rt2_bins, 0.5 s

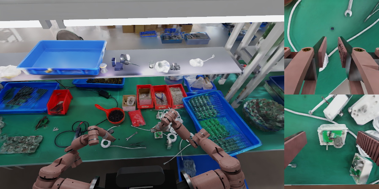R 422 -165 82, 25 1 -97, 2 -100 0, 81. L 373 205 102, 21 -21 -95, -71 -71 0, 20. Camera -100 3 1200, 64 -3 -77, -5 -100 0

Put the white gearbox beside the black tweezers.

0 127 128 101 128 128 128 1 128 128 128 128 128 128 187
